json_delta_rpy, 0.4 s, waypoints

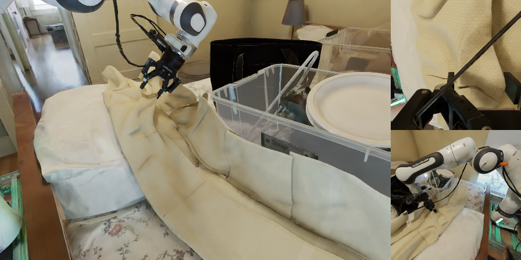R 519 279 195, -69 10 -72, 70 -14 -70, 62. Camera 203 -541 546, 44 73 -51, 84 -54 -4

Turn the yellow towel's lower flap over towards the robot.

{"arm": {"position": {"x": -28.6, "y": 10.4, "z": 51.5}, "rotation": {"roll": 0.6, "pitch": -1.9, "yaw": -1.0}}}
